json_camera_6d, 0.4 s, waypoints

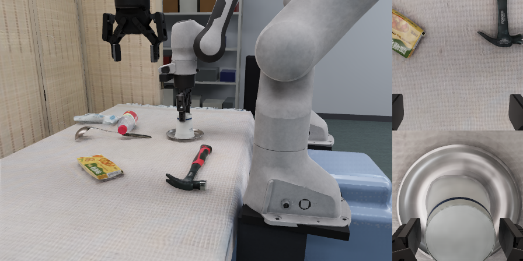R -42 -52 1191, 0 96 29, 19 -29 94, 63. L -136 -161 733, 0 96 29, 95 9 -29, 85. Camera 372, 0 -96 -29
{"right": {"position": [-0.042, -0.052, 1.191], "rotation": [-0.981, -0.056, 0.184, 0.192, -0.286, 0.939], "gripper": 0.063}, "left": {"position": [-0.136, -0.161, 0.733], "rotation": [0.302, -0.275, 0.913, 0.953, 0.086, -0.290], "gripper": 0.085}}

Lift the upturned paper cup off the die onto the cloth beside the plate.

{"right": {"position": [-0.040, -0.053, 1.191], "rotation": [-0.979, -0.056, 0.194, 0.202, -0.282, 0.938], "gripper": 0.063}, "left": {"position": [-0.136, -0.161, 0.733], "rotation": [0.302, -0.275, 0.913, 0.953, 0.085, -0.290], "gripper": 0.085}}
